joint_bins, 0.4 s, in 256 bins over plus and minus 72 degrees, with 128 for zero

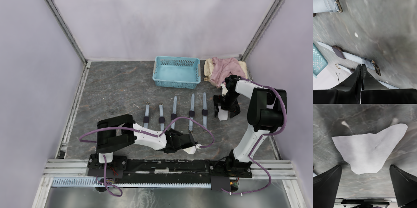R joints -3 112 70 -50 1 0, 305 -322 13, -3 0 -100, -5 -100 0, 84. L joints -78 108 55 -11 -32 43, 182 -30 22, 58 -26 -77, -70 31 -64, 2. Camera -128 25 869, 50 6 -87, 6 -100 -3

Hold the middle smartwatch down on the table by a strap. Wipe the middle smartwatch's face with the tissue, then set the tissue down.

128 128 128 128 128 128 194 128 128 128 128 127 127 4
